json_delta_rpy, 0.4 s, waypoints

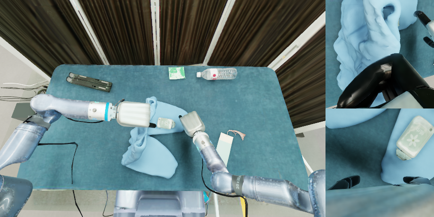R 435 -122 74, -7 14 -99, 89 45 0, 80, tips -21 79 134, -31 147 140, -33 76 90, -45 76 72, -61 78 61. L 409 58 219, -7 -24 -97, -13 -96 24, 8, tips -7 97 102, 10 114 137, 18 75 89, 32 78 73, 50 79 67. Camera 272 -7 751, 36 1 -93, 2 -100 0

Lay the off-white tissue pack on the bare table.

{"right": {"position": {"x": 20.0, "y": 40.6, "z": -5.7}, "rotation": {"roll": 1.2, "pitch": 0.6, "yaw": -6.0}, "grip": 0.89, "thumb": {"thumb_x": 0.1, "thumb_y": 0.3, "thumb_z": -0.2}, "index": {"index_x": -0.1, "index_y": -0.8, "index_z": 0.1}}, "left": {"position": {"x": -0.1, "y": 0.0, "z": -0.2}, "grip": 0.00, "thumb": {"thumb_x": 0.1, "thumb_y": -0.1, "thumb_z": 0.7}}}
